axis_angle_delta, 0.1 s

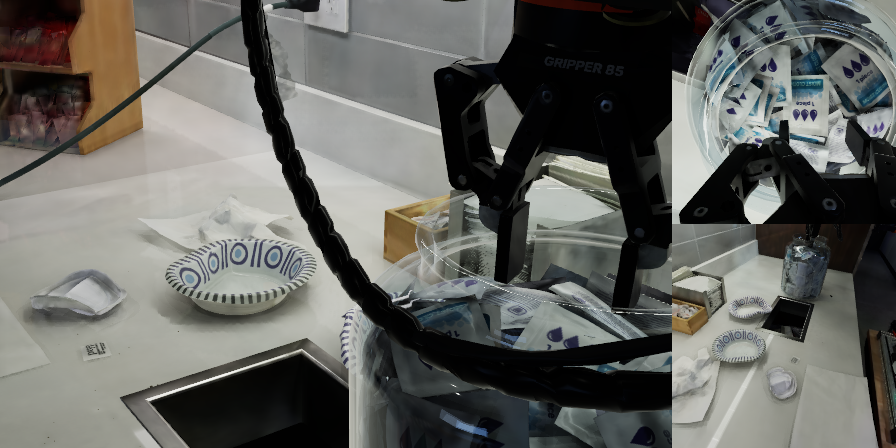R 520 -296 232, 2 4 -100, -43 90 3, 54. Camera 228 -569 406, 48 80 -36, 86 -52 0

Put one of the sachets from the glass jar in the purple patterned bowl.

position: 0.0 -1.0 -0.3; rotation: -0.43 0.90 0.05 2.5; gripper: 5.4
